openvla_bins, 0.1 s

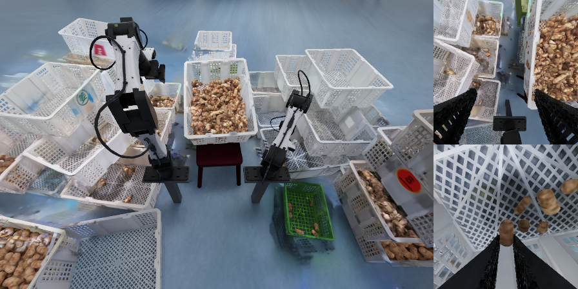R 410 51 1206, 0 65 76, -12 75 -65, 23. L -272 -270 750, 1 19 98, 100 -2 -1, 94. Camera 1039, 1 -62 -78

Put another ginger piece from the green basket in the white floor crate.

128 128 127 129 128 128 47 128 128 128 128 128 128 255
